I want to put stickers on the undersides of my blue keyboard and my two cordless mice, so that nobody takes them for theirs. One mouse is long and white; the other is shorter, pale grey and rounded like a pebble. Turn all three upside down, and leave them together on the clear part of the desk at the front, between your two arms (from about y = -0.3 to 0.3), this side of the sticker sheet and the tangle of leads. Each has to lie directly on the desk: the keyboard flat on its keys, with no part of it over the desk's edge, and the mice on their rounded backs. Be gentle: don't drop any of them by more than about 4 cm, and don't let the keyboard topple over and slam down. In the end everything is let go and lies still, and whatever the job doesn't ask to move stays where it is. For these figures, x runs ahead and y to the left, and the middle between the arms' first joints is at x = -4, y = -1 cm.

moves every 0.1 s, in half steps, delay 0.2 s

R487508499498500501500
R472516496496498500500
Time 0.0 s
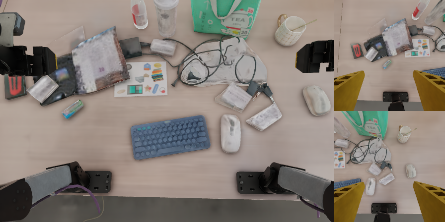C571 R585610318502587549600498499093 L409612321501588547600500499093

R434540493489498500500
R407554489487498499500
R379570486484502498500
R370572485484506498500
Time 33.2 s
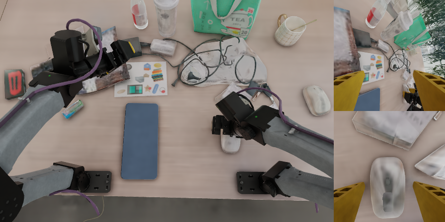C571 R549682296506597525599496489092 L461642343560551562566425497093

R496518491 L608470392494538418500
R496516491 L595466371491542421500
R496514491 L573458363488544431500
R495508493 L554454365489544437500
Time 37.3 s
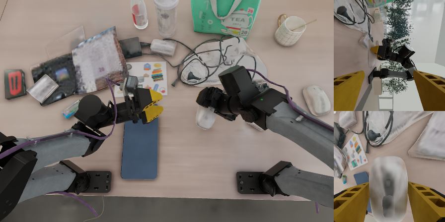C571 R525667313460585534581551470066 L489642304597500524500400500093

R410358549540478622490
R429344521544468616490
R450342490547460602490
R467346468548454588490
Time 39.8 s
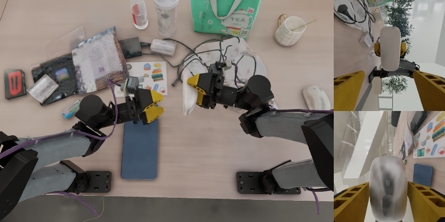C571 R507642317404501527501600499066 L490643303597502523502400502093

L577472533508494494500
L572472537510492492500
L562474535508490492500
L555474533508490492500
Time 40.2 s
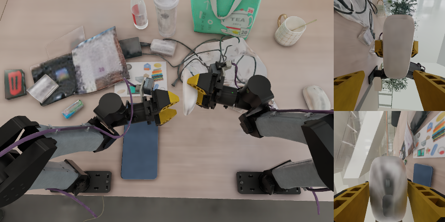C571 R507642317404501527501600499066 L501646304598505519504400504093

L544472527508492492500
R497500497 L534476525506492493500
R497500497 L517480521504492494500
R497500497 L510480518504494494500
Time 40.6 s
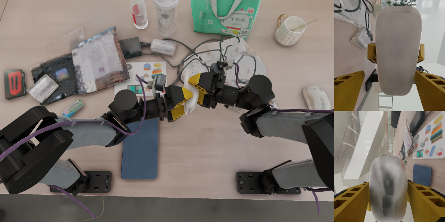C571 R508643318404501528501600499066 L510645306598504521503400503093

L506480515504496494500
L505480513504496494500
L505480513504496494500
L505480513504496494500
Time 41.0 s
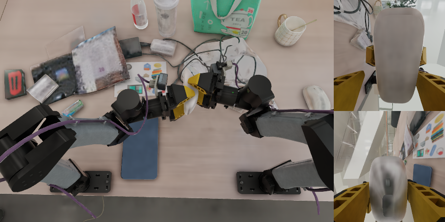C571 R507643317404501527501600499066 L511645307597504522503400503093

L505482511504498494460
L502486506503498497460
L499492503501498497477
R500496500 L498500501500500500488
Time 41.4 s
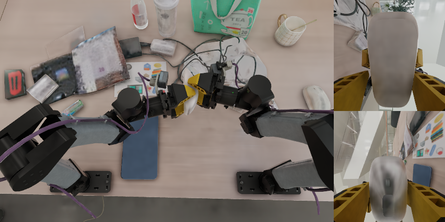C571 R507643317404502528501600498066 L511643309597502523501400501070

R500496500 L499500503500498500488
R500496500 L498500501500500500488
R500496500
R500496500
R500496500
R500496500
R500496500
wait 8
R500496500500500500528
R500496500500500500528
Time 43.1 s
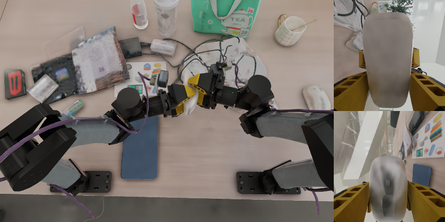C571 R507643317404502528501600498066 L512643309597501523501400501065

R500498500500500500520
R499506503
R499510503
R499510503
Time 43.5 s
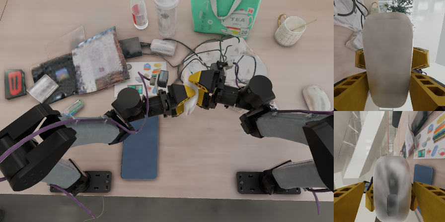C571 R507642317404500528500600500092 L512643309597501523501400501065

R513508501
R527508497
R563508489
R593510478
R615518489500510489500
R615526506504518483500
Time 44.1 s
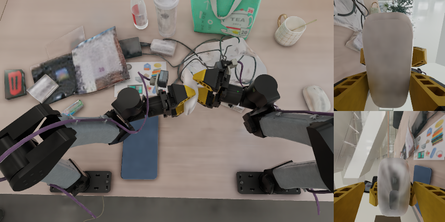C571 R513640318404499530500600502092 L512643309597501523501400501065

R627536540513534464500 L498504496499500507490
R639552567518550449500 L498508494500500515490
R657558569516556430500 L494520485501500534490
R669556561515556418500 L490518476506500552490
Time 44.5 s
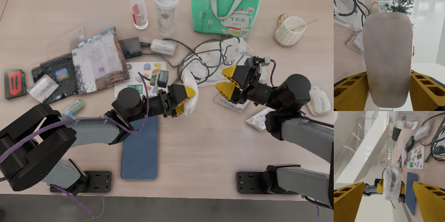C571 R534639323411504546509599509092 L512644309597503523503400502065

R678562536504550407500 L488524466508500570490
R678574512493544401500 L487536464509500588490
R675582487476530397500 L478560464506500602490
R671580469465520395500 L464582461503498611490
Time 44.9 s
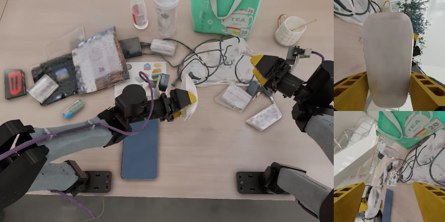C571 R561641335436524573548587513092 L511646305594525522525403501065

R670578457450502397500 L452592457501496617490
R671586448437490403500 L443590457502496618490
R670600435423474411500 L440590460502496618490
R667600421415460416500 L432592461503496620490
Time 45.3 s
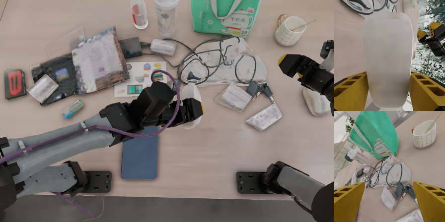C571 R591644336470555578586551497092 L513651298574563522565424499065

R646592408413448432500 L424586465503496616490
R626582397413442448500 L423574467505498611490
R582568401426450468500 L425566477505496589490
R546556409437458483500 L428560485506494571490
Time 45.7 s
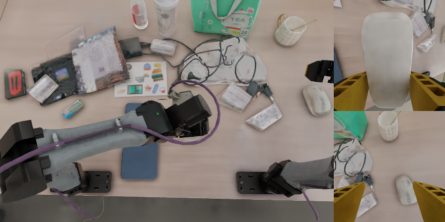C571 R620653332494584554600509498092 L512663291535591522594465497065

R508542427455470497500 L434556493506494550490
R493530447467480505500 L448552500505494533490
R487526458475488508500 L462546503505496522490
R488522466480494510500 L466550501503496518490
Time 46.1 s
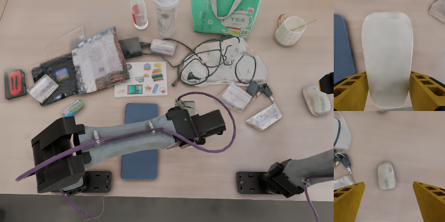C571 R631658325500594534599494514092 L507673288509597523600492497065

R489524470483496511500 L470550502503498516490
R488522472483498511500 L475546502504498514490
R489520474485498511500 L477536501503498512490
R489512479489500509500 L477528503503498512490
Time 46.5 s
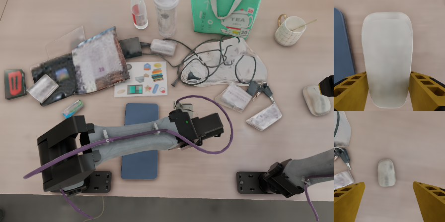C571 R631659323500595530598495518092 L505678288505597523600496498065

R492504486493500505500 L477522503504498514490
R495500493 L475520502504498514490
L472518501504498514490
L472516501504498514490
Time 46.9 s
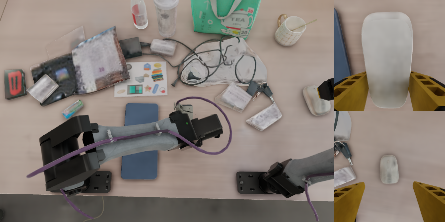C571 R630661320496597524598500518092 L506680288506597523600495498065

L472516501502498514524
L472514501502498514524
L474514500502498514518
L478512499500498511500
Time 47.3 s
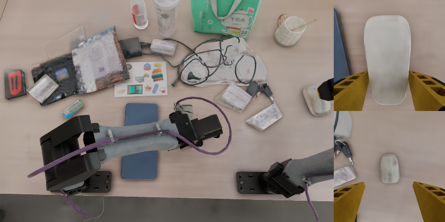C571 R629661320495597524598500518092 L506681289505597524600495498078

L481510495499500509500
L484506494499500507500
L489502494498500505500
L494500496
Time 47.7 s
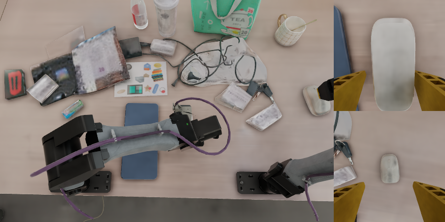C571 R629661320495597524598500518092 L504682289502597525600498498087

L497500497
hold
hold
hold
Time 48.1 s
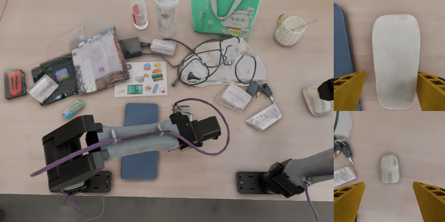C571 R629661320495597524598500518092 L503682289500597525600500499088

hold
R501510502 L503490497
R500518504 L502482495
R499546507500496500500 L506458489
R495574509 L509432485
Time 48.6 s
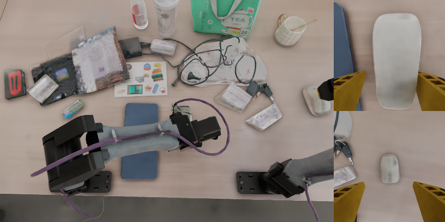C571 R629661320495597524598500518092 L502683288499597524600501498088

R490598508497494503500 L515404483501500491500
R489604511497492503500 L515386483501500487500
R493588518502494499500 L505380491503498471505
R495576519504494498500 L499378498503498455505
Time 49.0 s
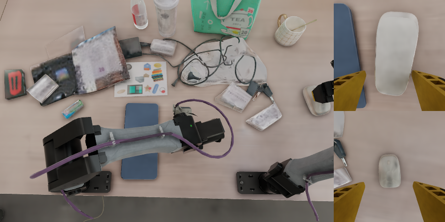C571 R629670321494597523598501519092 L502678286496597523600504498088

R494564518504496498500 L490392513499498431500
R494558516 L487412525498500412500
R490548508 L494426544498502392500
R489540505 L518422553503506377500
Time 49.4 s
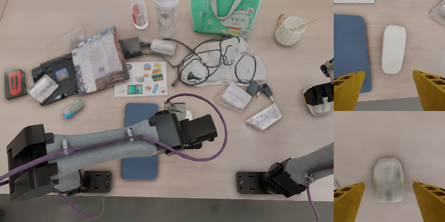C571 R629679323495597523598501521092 L498664285512596524599488500092

R487530501 L536408554507510367500
R488526496 L546394557513514360500
R484524494 L545378555518516358500
R484524492 L542364554526518355500
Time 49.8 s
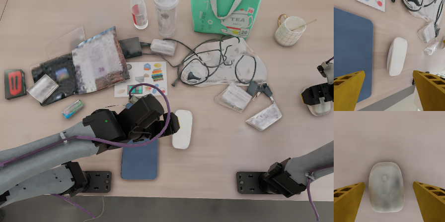C571 R630682325496597525598499522092 L487663292550584523584447511092

R483524490 L537350547530518359500
R484524492 L529340544534516364500
R486520493 L522348536535516381500
R492510497 L509362527533514397500
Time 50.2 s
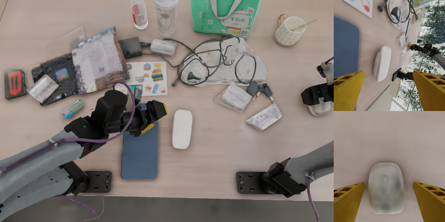C571 R629683325495597525598499522092 L487660300582551525548414516092

R497504499500500500460 L504372514534514416500
R498500501502500499460 L503376503538514434500
R498498501500500500478 L504382494537514450500
R498498501500500500488 L504392490538512462500
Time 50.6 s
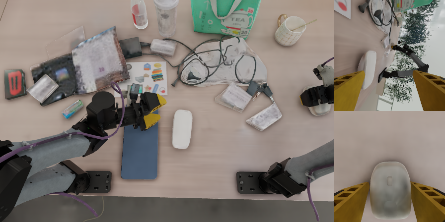C571 R628685324494597523598501522070 L488656305593523527519403518092

R498498501500500500488 L502414488534510473500
R498498501500500500488 L500432489528508479500
L498440490525508483500
L499446492523506484500
